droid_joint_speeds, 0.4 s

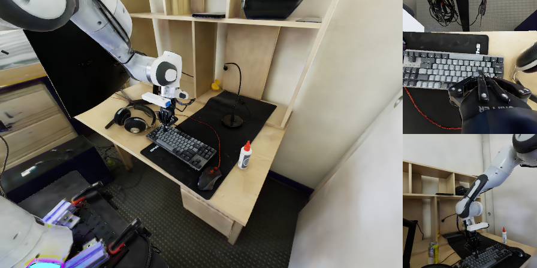R joints 2 35 7 -103 -3 119 9, 552 88 63, -34 -2 -94, 0 100 -2, 0. Camera 161 -418 555, 62 45 -65, 58 -81 -1

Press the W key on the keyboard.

[0.04, 0.03, 0.01, 0.03, -0.01, 0.01, 0.04, 1.00]
